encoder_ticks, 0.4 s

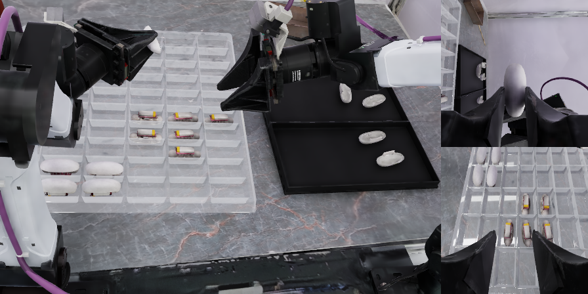R joints 31 97 57 9 -55 -25, 291 26 157, -1 96 -28, 100 0 -1, 43. L joints -5 94 27 67 32 -88, 378 154 185, 80 -60 0, -1 -1 100, 22. Camera -266 190 713, 61 -20 -77, -12 -98 16
2403,3149,2699,2152,1424,1759,43,1994,3115,2357,2806,2410,1042,22

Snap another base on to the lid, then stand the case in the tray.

2525,3239,2897,1831,1667,1663,19,2040,3112,2351,2794,2378,1026,0
